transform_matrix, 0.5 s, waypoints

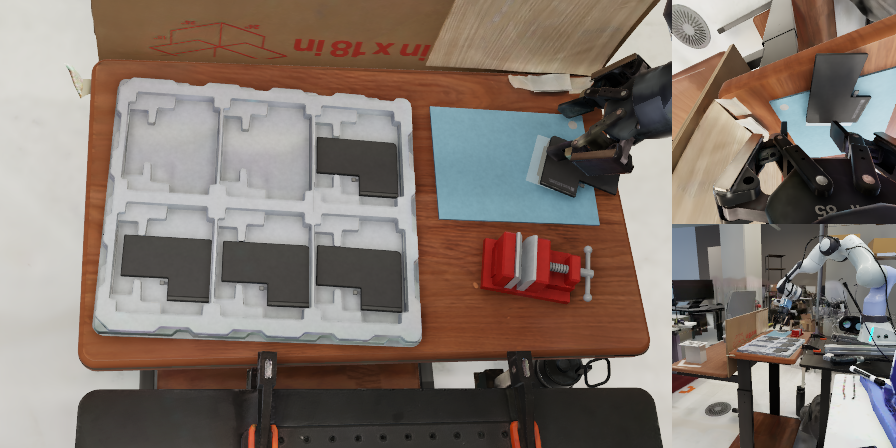R 606 -244 27, 20 45 -87, -92 40 0, 57. Camera 148 200 851, 38 -19 -91, -9 -98 16
matrix: -0.344 -0.917 0.201 0.606 -0.798 0.398 0.453 -0.244 -0.496 -0.005 -0.868 0.027; gripper: 0.057

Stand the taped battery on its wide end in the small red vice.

matrix: -0.324 -0.924 0.203 0.567 -0.782 0.382 0.492 -0.286 -0.532 0.001 -0.846 0.031; gripper: 0.058
